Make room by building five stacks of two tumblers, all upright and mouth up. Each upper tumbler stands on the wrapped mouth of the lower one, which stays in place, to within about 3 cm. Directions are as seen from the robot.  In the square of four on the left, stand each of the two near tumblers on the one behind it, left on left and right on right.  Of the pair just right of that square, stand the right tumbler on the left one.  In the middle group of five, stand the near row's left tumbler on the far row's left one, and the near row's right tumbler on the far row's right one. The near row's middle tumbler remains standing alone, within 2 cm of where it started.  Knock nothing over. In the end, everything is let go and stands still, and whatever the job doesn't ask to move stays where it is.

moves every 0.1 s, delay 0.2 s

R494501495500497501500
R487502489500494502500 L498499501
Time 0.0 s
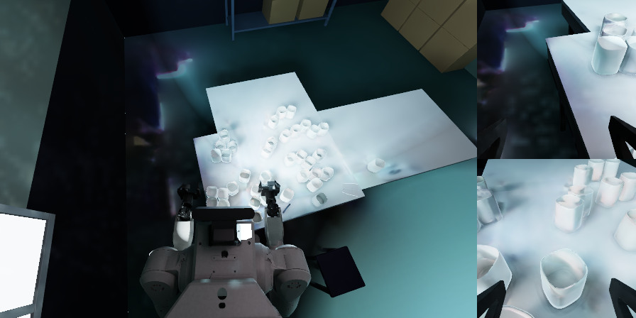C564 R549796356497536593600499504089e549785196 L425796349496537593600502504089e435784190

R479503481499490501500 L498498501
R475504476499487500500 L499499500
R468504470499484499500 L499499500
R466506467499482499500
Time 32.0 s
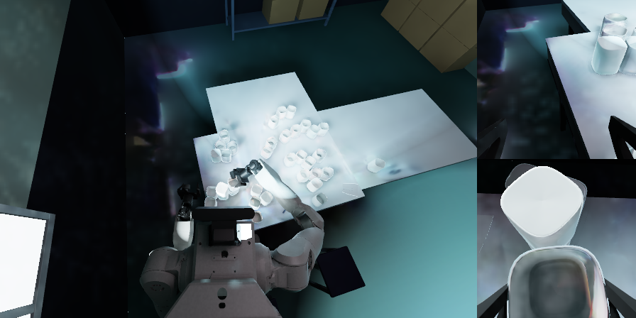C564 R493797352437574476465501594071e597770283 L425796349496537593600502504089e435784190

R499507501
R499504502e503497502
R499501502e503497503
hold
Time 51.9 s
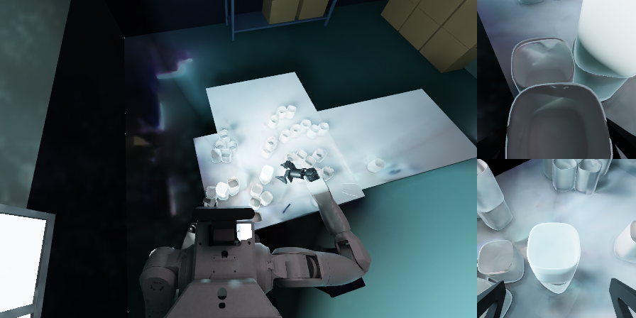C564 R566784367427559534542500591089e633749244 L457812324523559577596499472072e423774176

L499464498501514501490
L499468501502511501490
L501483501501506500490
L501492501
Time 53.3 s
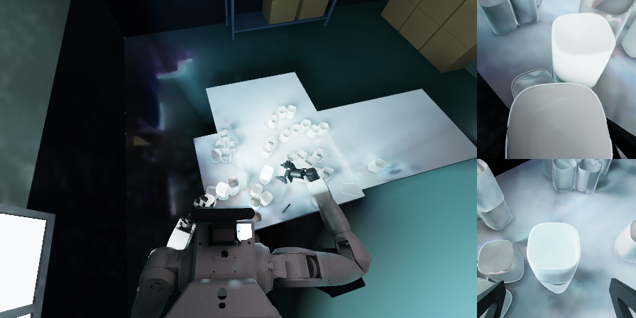C564 R566784367427559534542500591089e633749244 L457796323541559570586500449071e401772183

L493499516501515501490
L493498518501517501490
L494499518501518501490
L493499519501518502490
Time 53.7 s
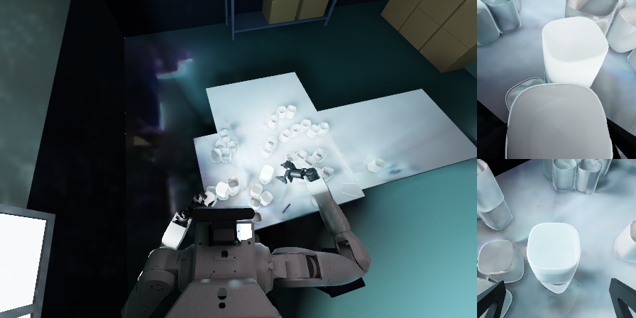C564 R566784367427559534542500591089e633749244 L457796327555558560574499433071e389772194

L494499519500518502490e460489548
L496499519500518501490
L496499518501518501490
L496499519501517501490
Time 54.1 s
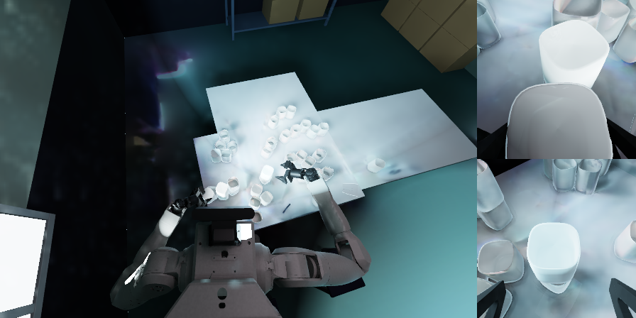C564 R566784367427559534542500591089e633749244 L456796333568559543554499416071e374770211

L498499517500518501490
L500498517501518501490
L499497518502517501490
L500498517501516501490
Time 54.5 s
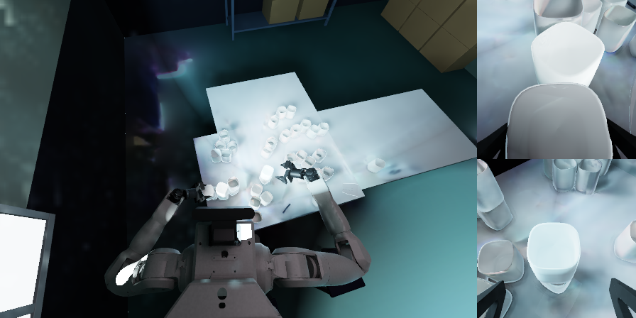C564 R566784367427559534542500591089e633749244 L456797338577559524531499405071e367767227

L499499512501509500490
L499500511501506500490
L500503506500508500490
L501506503499507501490
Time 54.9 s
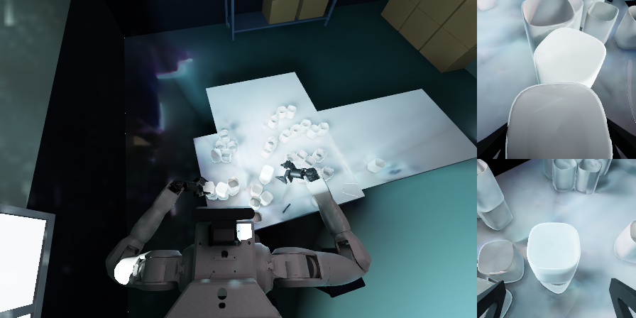C564 R566784367427559534542500591089e633749244 L457796342580558511513500401071e365766239

L499503507
L499504504
L500508501500501500490
L500508501
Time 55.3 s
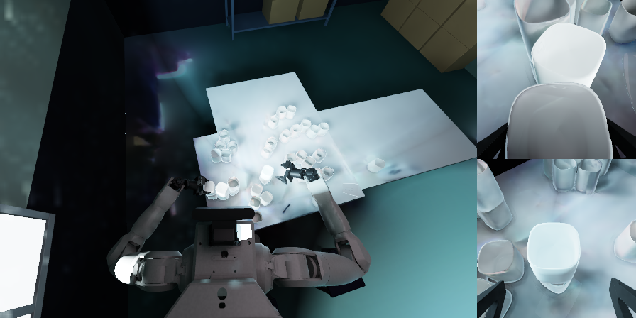C564 R566784367427559534542500591089e633749244 L456798343580559507509500400071e365766242

L500505501
hold
hold
hold
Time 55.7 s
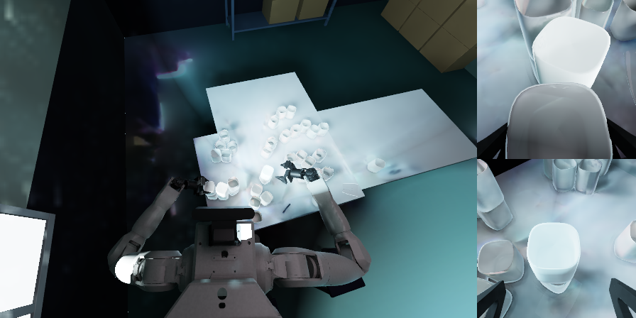C564 R566784367427559534542500591089e633749244 L456799344580559507508500400071e365766243

L500501499499500500519
L500501499499500500519
L500501500500500500515
hold
hold
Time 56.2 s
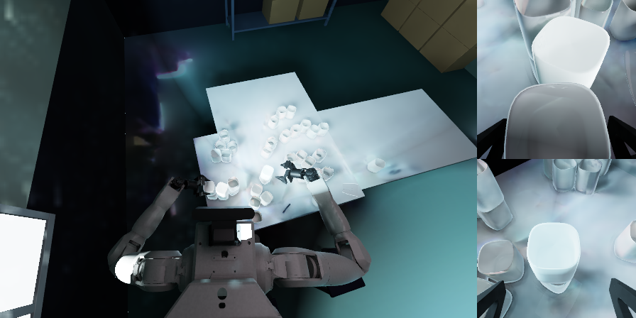C564 R566784367427559534542500591089e633749244 L456799344580559507508500400088e365766243

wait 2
L499492499499500500500
L497483499
L497471499
L496462499
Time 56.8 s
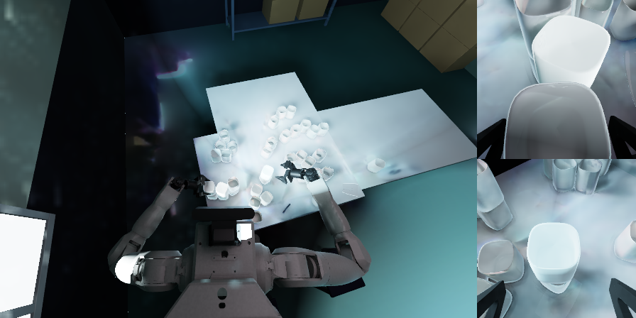C564 R566784367427559534542500591089e633749244 L457797343580559506508498400088e364765243

L514468492501503502500
L533478483500506504500
L553486475500508504500
L562489473501509504500
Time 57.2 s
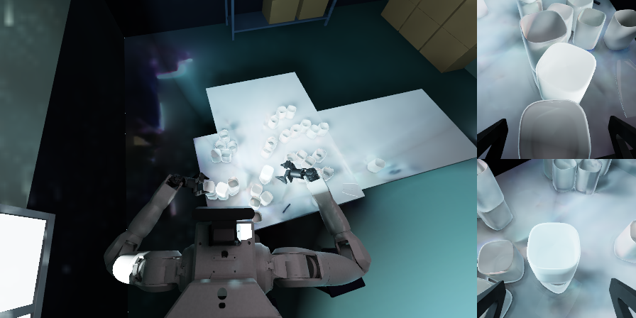C564 R566784367427559534542500591089e633749244 L460787341578562504506498400088e364765246

L564491475502508504500
L564489476502508504500
L564490478502508504500
L565493478502508504500
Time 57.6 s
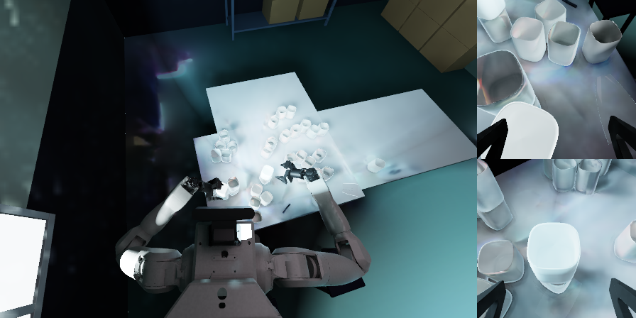C564 R566784367427559534542500591089e633749244 L488787329572569493493498400088e375771257

L564503486502507503500
L563513491502507503500
L553528502501505502500
L544536510501503501500
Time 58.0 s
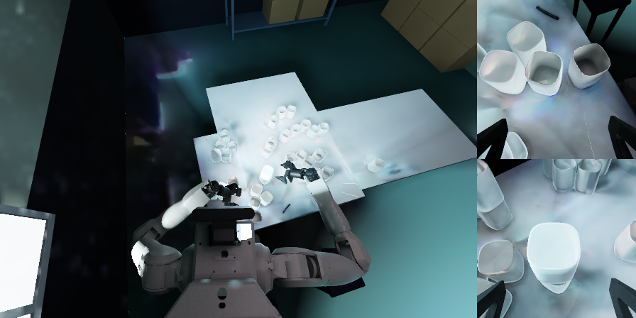C564 R566784367427559534542500591089e633749244 L510790322568573488484499401088e387777266

L531539511
L523540507
L515532502
L510528502
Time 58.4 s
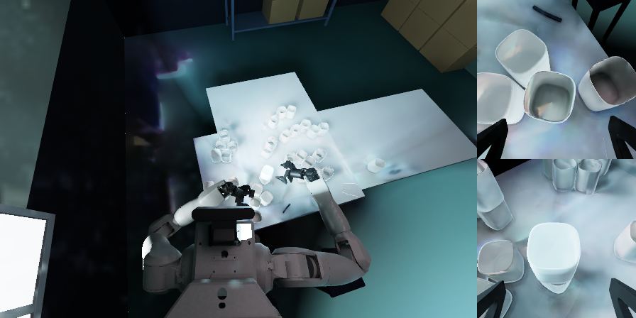C564 R566784367427559534542500591089e633749244 L524804326566574487481499402088e400782270

L507521498e511507491
L505515499e510506492
L504507497
hold
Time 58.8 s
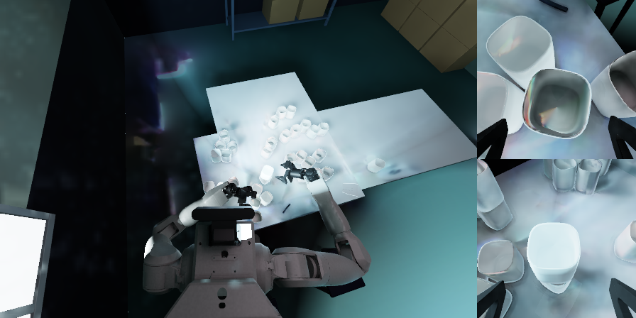C564 R566784367427559534542500591089e633749244 L527813326566574487481499402088e404784269

hold
hold
hold
hold
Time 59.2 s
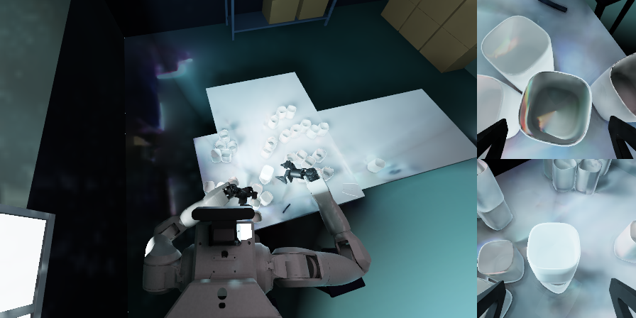C564 R566784367427559534542500591089e633749244 L527813326566574487481499402088e405785268

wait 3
L503508500501500501493
L506514500501500502493
L506513500500500502495
L509510498
L509508499
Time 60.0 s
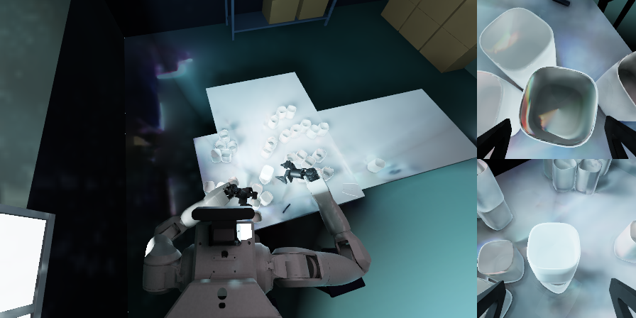C564 R566784367427559534542500591089e633749244 L528817326565575487481499402082e407785268

L508508500
L507506499
L505504499
L505505499
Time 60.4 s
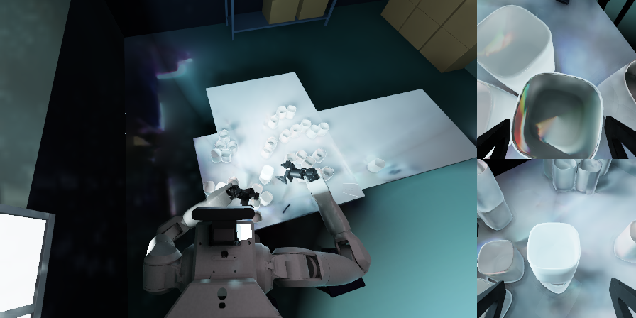C564 R566784367427559534542500591089e633749244 L531820326565575487481499402082e409786268

L506506498
L508507498
L506504498
L504501499
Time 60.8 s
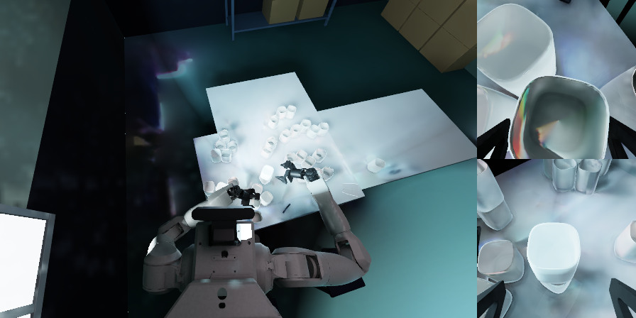C564 R566784367427559534542500591089e633749244 L532822326565575487481499402082e410786268

hold
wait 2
L501501500501500500493
L500500500501500500493
L500500500500500500486
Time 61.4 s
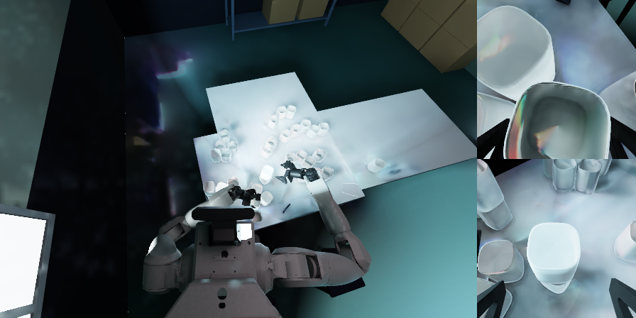C564 R566784367427559534542500591089e633749244 L533822326565575487481500402079e411786268

L500500500500500500486
L500500500500500500486
L500500500500500500493
L500500500500500500493
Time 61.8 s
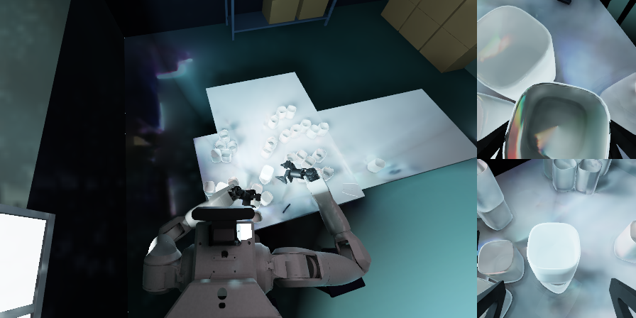C564 R566784367427559534542500591089e633749244 L533822326565575488481500402074e411786268

L500486500500500499493
L500471500
L500453500
L500442502
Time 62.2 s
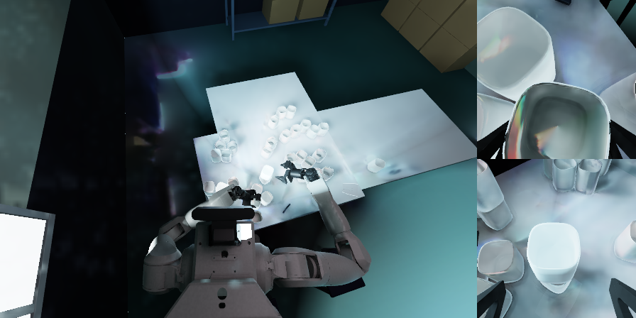C564 R566784367427559534542500591089e633749244 L534819324565575487481499402074e411786269

L499446506
L499454505
L499476502
L499490501e502501499
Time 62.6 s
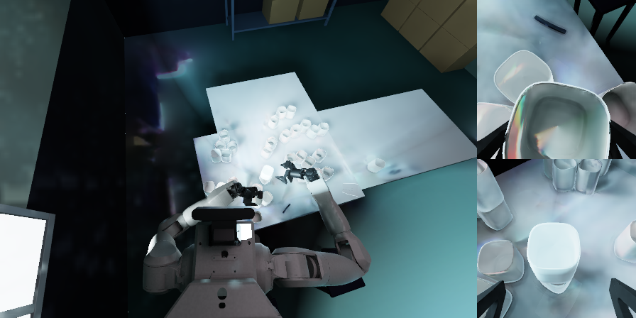C564 R566784367427559534542500591089e633749244 L534799325565575488481500402074e410784273

L498499501e502502496
hold
L501499498
hold
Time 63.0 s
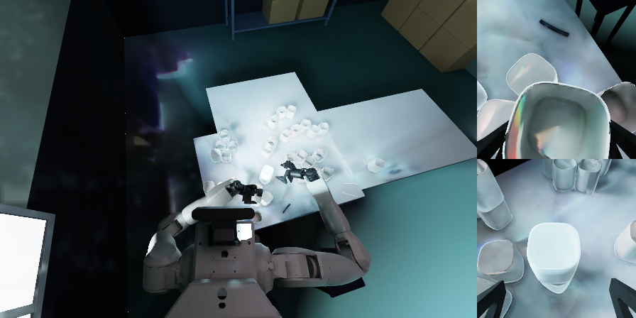C564 R566784367427559534542500591089e633749244 L533797326565575488482501402074e410784275

hold
hold
L502500506
L502501513
L504500524
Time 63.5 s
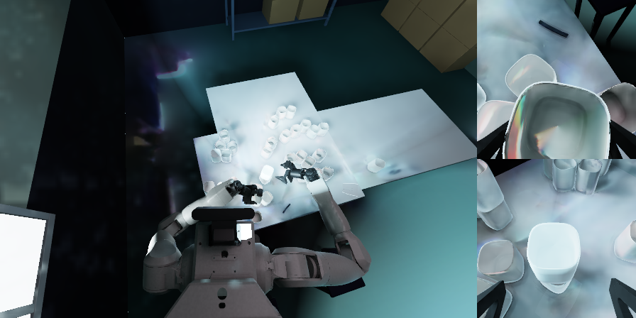C564 R566784367427559534542500591089e633749244 L533797326565575488481501402074e411784275

L505499531
L505496536
L505495533
L504496525e514498511
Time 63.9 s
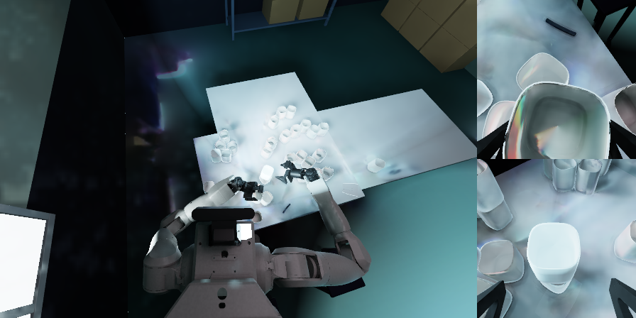C564 R566784367427559534542500591089e633749244 L535798335565575488481500402074e414783279

L503497517e512500505
L503499513
L503502511
L501502512
